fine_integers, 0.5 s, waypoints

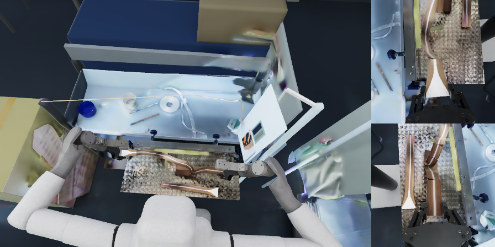R 321 -190 181, 14 57 -81, 99 -3 15, 32. L 385 306 169, 10 -44 -89, -99 -3 -10, 48. Camera 36 -34 1229, 46 3 -89, 7 -100 1
32084,-18966,18142,-19119,-19419,-7588,3160,38526,30642,16912,20158,-19924,5757,4764

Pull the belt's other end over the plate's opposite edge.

31026,-24154,20324,-19720,-19653,-7285,2012,38223,31363,16142,20031,-19929,5802,3592
